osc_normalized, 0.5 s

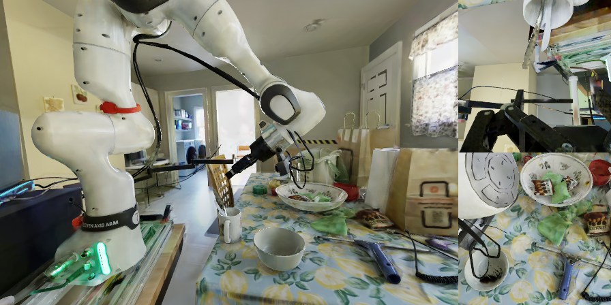R 329 143 241, -69 38 -61, -47 -88 -1, 88. Camera 292 -484 377, 5 99 -9, 100 -5 -5

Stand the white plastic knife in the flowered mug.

done
